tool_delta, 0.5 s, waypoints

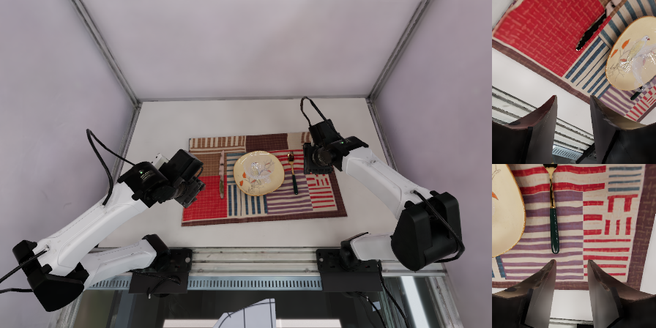R 207 736 403, -7 89 45, 100 6 4, 32. L -171 672 297, -1 88 47, 64 -35 68, 32. Camera 860, -2 86 51, 100 3 0

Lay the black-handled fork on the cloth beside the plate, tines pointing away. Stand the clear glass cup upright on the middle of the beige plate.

R500500500500500500501 L500503500499500500501
